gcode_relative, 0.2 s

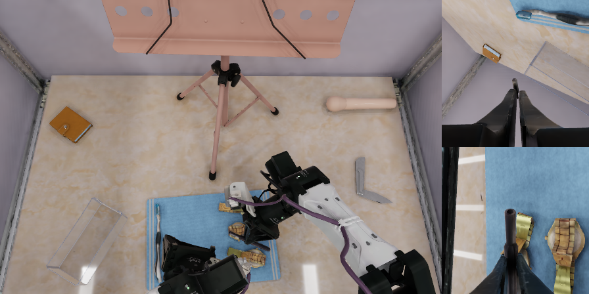R 258 -63 104, -33 74 -58, 90 6 -44, 11. L 245 108 154, 61 19 -77, -78 28 -55, 3. Camera 148 -6 929, 38 0 -92, 0 -100 -1

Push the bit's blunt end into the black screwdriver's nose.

T1 G91 G1 X0.2 Y-0.4 Z-0.9 A0.0 B-0.2 C0.1 S0.0
T2 G91 G1 X-3.4 Y-44.8 Z12.1 A8.6 B-6.9 C-13.8 S0.0
